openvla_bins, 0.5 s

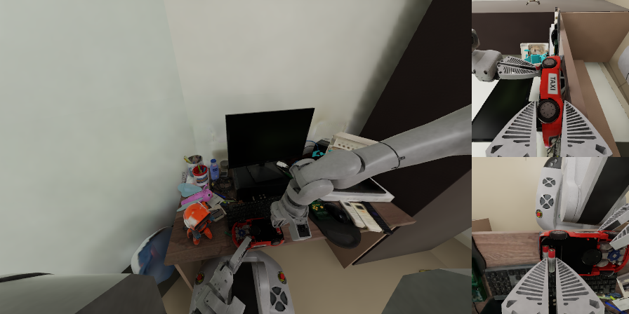R 176 287 564, -2 69 72, -99 7 -9, 12. L 46 363 547, 61 -45 66, 1 83 55, 51. Base. Camera 645, -1 -84 -55

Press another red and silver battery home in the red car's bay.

127 135 132 126 128 130 0 128 128 128 128 128 128 26 128 128 128
